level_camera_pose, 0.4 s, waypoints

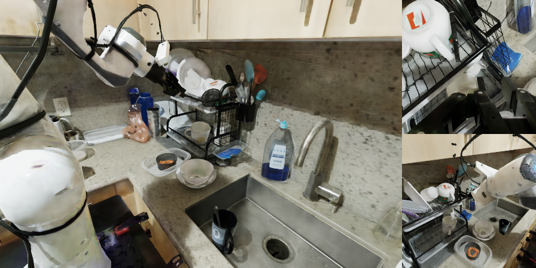R -74 183 820, 72 61 33, 8 40 -91, 28. Camera 562, 1 41 91, 100 -2 0
R482546455572561533508540409028

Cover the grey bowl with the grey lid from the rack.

R489541464575550543525539411028
